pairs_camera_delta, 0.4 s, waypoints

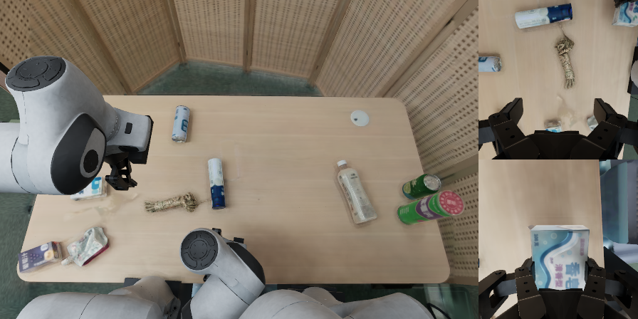R -70 283 773, 0 37 93, -14 92 -37, 51. L -248 14 628, 1 38 93, -3 93 -38, 85. Camera 906, 0 -37 -93

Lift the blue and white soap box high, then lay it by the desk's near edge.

R: position x=+5 y=+14 z=+35 rotation rx=+0.4 ry=-0.2 rz=-0.4 grip=-40
